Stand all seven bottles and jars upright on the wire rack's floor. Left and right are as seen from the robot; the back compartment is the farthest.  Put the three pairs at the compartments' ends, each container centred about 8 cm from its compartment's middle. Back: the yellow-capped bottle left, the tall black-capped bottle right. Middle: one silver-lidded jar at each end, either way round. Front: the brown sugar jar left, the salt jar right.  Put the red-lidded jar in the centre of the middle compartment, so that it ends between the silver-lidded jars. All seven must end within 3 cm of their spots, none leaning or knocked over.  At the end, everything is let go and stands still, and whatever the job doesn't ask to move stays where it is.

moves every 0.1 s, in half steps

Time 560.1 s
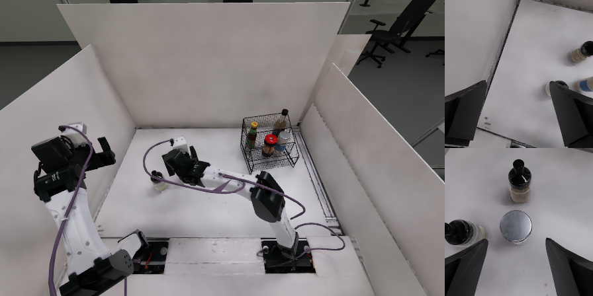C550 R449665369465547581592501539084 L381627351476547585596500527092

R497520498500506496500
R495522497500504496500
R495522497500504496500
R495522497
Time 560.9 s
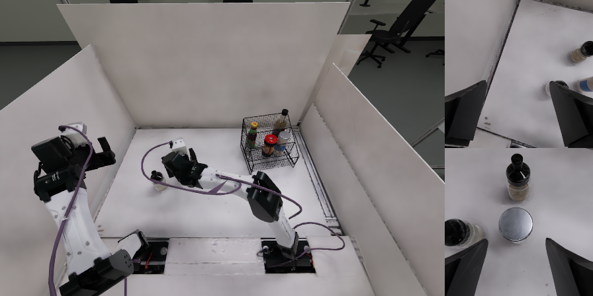C550 R449668368468547582593499537084 L381627351476547585596500527092

R500496500
hold
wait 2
R491502523
R479504546
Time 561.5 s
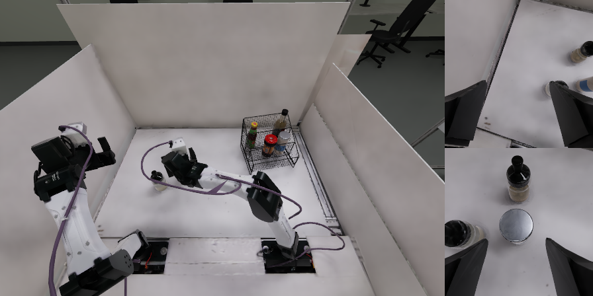C550 R447667369468546583593500536084 L381627351476547585596500527092

R473526559
R477554561
R493574542495496492500
R494568525498494496500
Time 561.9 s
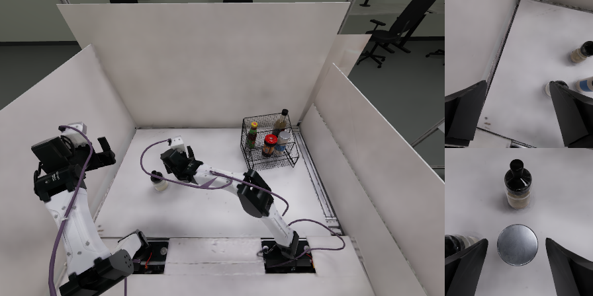C550 R445674377471548583594499534084 L381627351476547585596500527092

R493536512500492500500
R494516506501492503500
R495510504502494501500
R498512503
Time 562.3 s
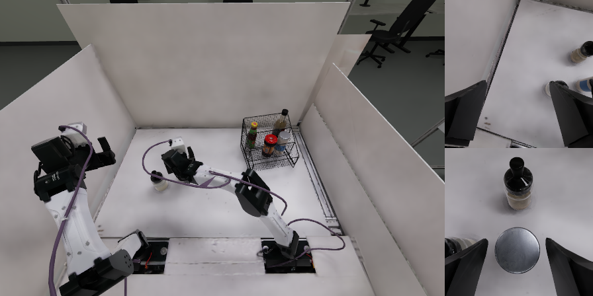C550 R444675378469547583594500535084 L381627351476547585596500527092

R501514503
R501516503499494497500
R502514501
R501508503
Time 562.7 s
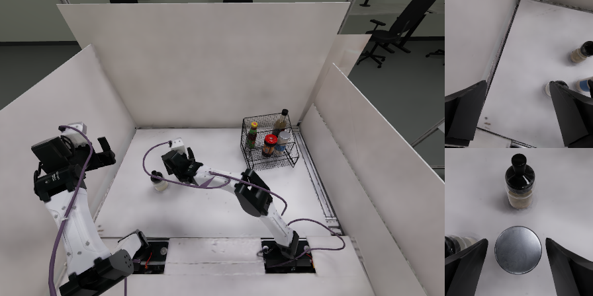C550 R444677377468547582593499537084 L381627351476547585596500527092

hold
hold
hold
hold
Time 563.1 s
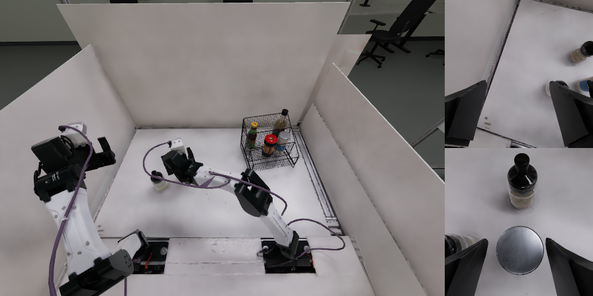C550 R443677377467547582592499538084 L381627351476547585596500527092

hold
hold
hold
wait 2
R501500498500502500460
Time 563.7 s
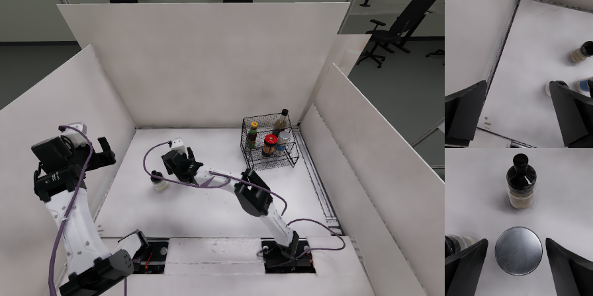C550 R444677377467547582593499538079 L381627351476547585596500527092

R501500498500502500460
R501500498500502500460
R501500498500500500460
R503500499500502500460
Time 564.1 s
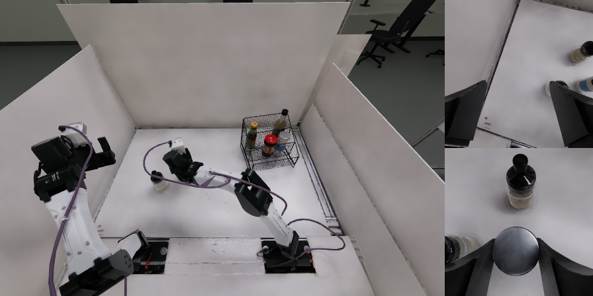C550 R444677377467547582593499538058 L381627351476547585596500527092

R502500501500502500460
R503478499
R502456501
R502422501
R502390501
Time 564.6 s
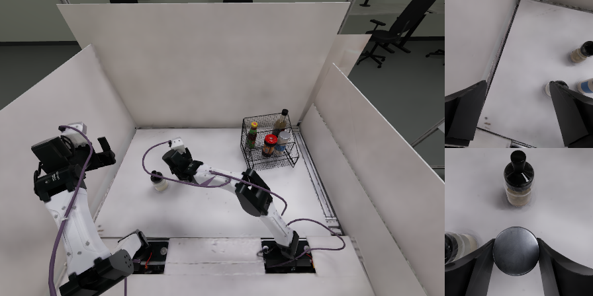C550 R445676377469550581593496538058 L381627351476547585596500527092

R495378504503500507490
R493380507505502510490
R494414506505502510490
R496442502505502508490
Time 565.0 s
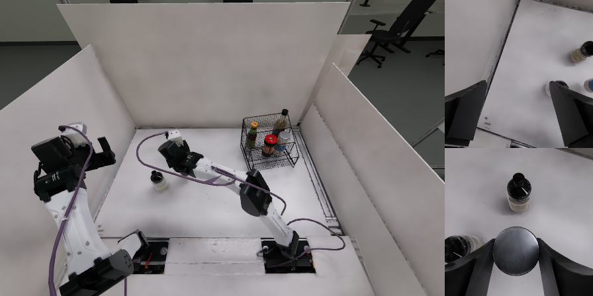C550 R445665377469550581593497538058 L381627351476547585596500527092

R495462504505502508490
R494462506505502508490
R491456506507502511490
R490452508508502514490
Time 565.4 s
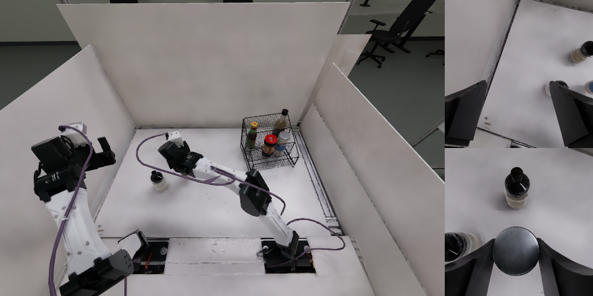C550 R445666377470552580592495538058 L381627351476547585596500527092

R490450508508502514490
R490454508508502514490
R493460507507502511490
R497474505505500508490
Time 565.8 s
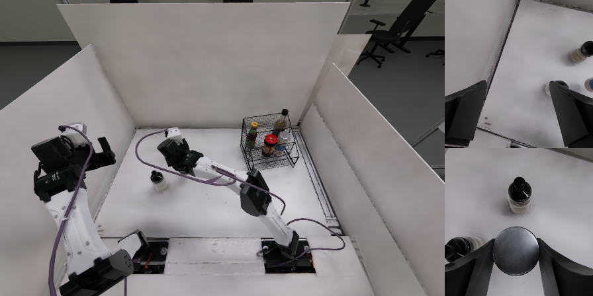C550 R444662378468549581593498537058 L381627351476547585596500527092

R501484503
R502486501
R502488501
R503490499
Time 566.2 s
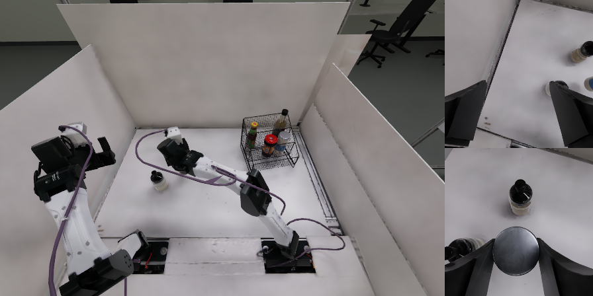C550 R443661378468548581593499537058 L381627351476547585596500527092

R503490499
R504492498
R504492498
R504492498
R504492498
R504494498
R504494498
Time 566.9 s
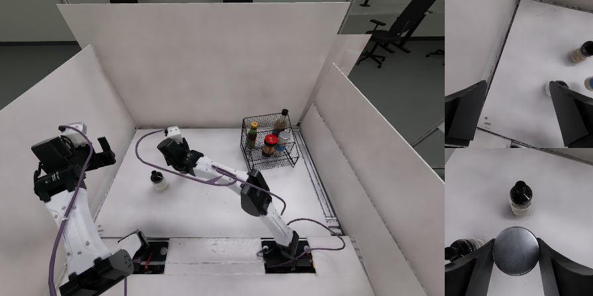C550 R443660378467547582593499537058 L381627351476547585596500527092

hold
R503504499
R502510501
R500512500
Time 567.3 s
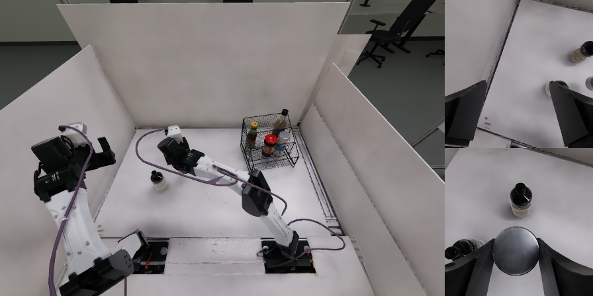C550 R444659378467547582593500537058 L381627351476547585596500527092

R500512500
R500510500
R500510500
R498506499
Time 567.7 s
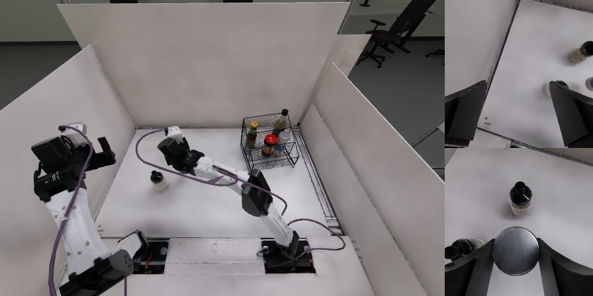C550 R444660378467547582593500537058 L381627351476547585596500527092

R498506499
R499504502
R516490505
R533474508501502498490
R564444514500504500490
R592410519
R615380523501506503490
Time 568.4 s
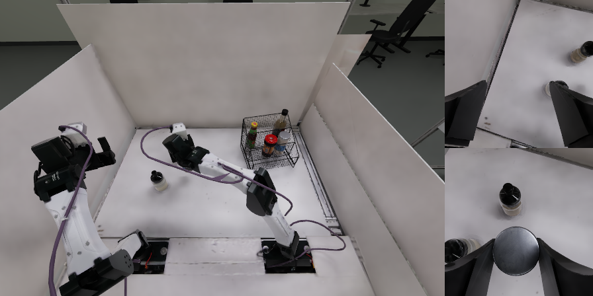C550 R452654380470548583594498535058 L381627351476547585596500527092

R625364522
R628378517499502502490
R624400512495500497490
R627426514493498496490
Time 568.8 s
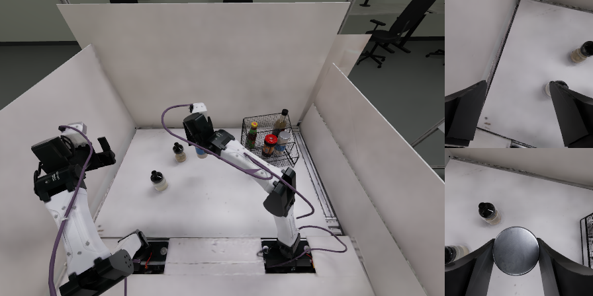C550 R473635386475545586596500529058 L381627351476547585596500527092

R631438517493498496490
R639456517495498497490
R644470518495498497490
R642488517492496498490
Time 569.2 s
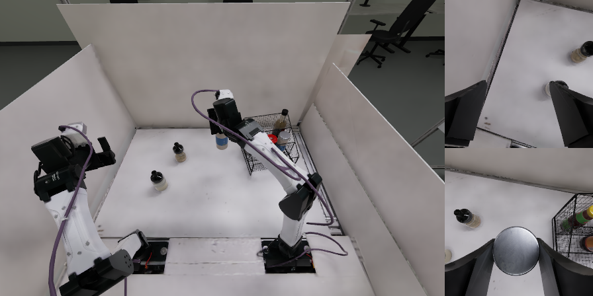C550 R499625391480544587597499523058 L381627351476547585596500527092

R635496521492494498490
R630500525492492498490
R625502525494492499490
R616512533493490500490
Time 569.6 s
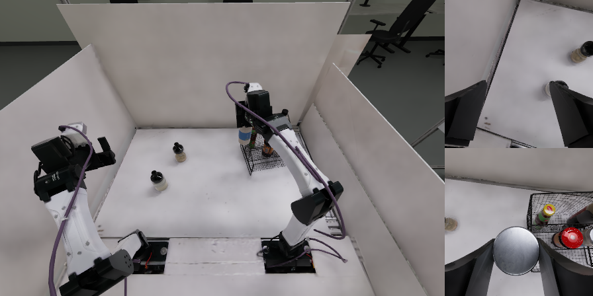C550 R525622397486546588599499517058 L381627351476547585596500527092

R608522538495490501490
R577546547495488501490
R548568555496486502490
R511562551500484504490
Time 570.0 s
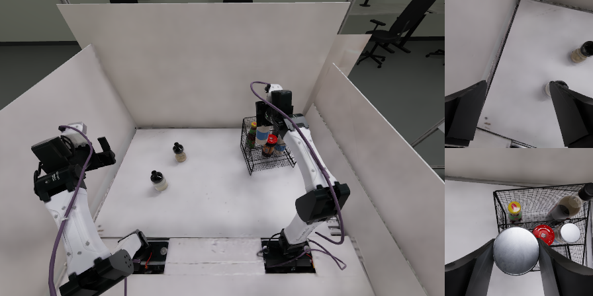C550 R545629402491550586599497512058 L381627351476547585596500527092

R484550549503482507490
R475526541505484508490
R474518535506486506490
R475518529501488505490
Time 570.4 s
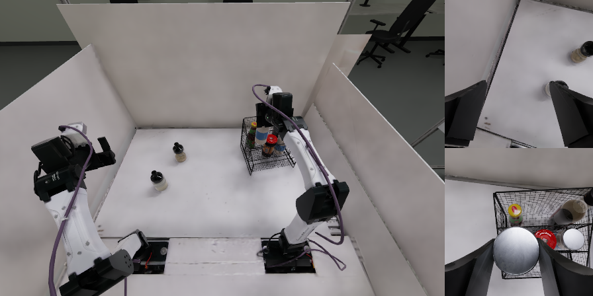C550 R544630404487547587599498516058 L381627351476547585596500527092

R479522527500490504490
R478526524498490503490
R481526524498492503490
R482524522498492503490
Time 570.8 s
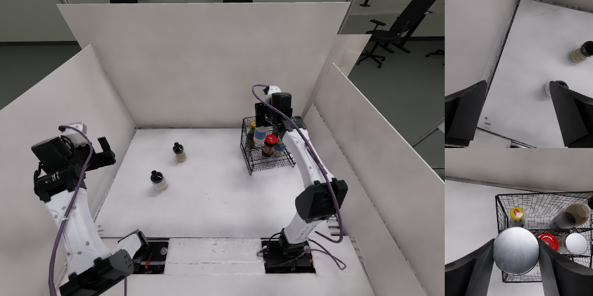C550 R543632406485547587598499518058 L381627351476547585596500527092

R487518513498494503490
R492508505
hold
R501494498
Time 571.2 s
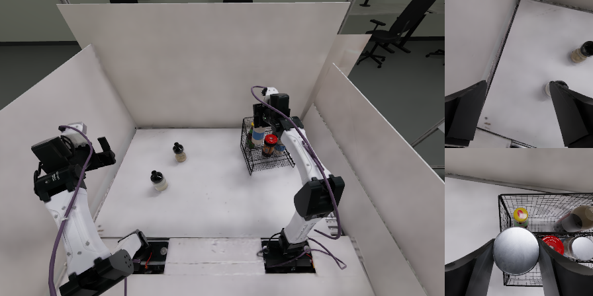C550 R541634408482548586598500521058 L381627351476547585596500527092

R501494498
R504496498
R504496498
R502498497
R502498497
R502496497
R502496497
R502496497
R504514500
R506532501
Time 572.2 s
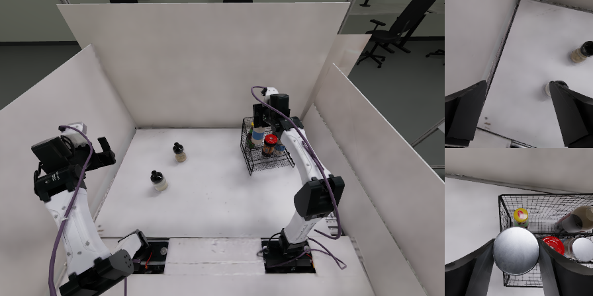C550 R541636408482548586598501521058 L381627351476547585596500527092

R504550500
R504550498
R501546498509500501490
R499544497511498502490
